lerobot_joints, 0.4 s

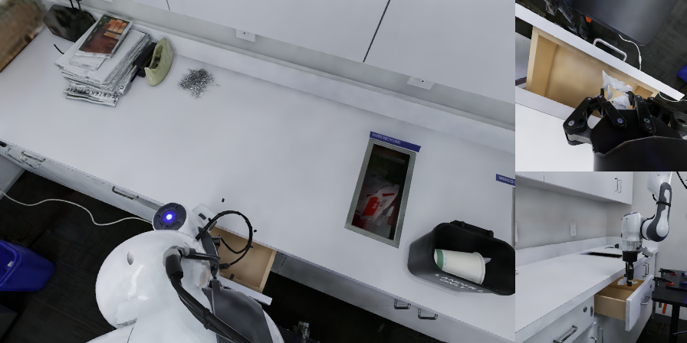R joints 32 16 5 -153 -9 168 20, 319 257 -35, -1 -2 -100, -40 92 -1, 52. Camera 220 33 867, 41 15 -90, 33 -95 -1
{"j1.pos": 31.8, "j2.pos": 15.6, "j3.pos": 5.3, "j4.pos": -152.7, "j5.pos": -8.5, "j6.pos": 168.1, "j7.pos": 20.2, "grip.pos": 59}

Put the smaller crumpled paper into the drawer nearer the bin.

{"j1.pos": 35.8, "j2.pos": 29.4, "j3.pos": 1.0, "j4.pos": -146.4, "j5.pos": -11.2, "j6.pos": 176.8, "j7.pos": 23.9, "grip.pos": 15}
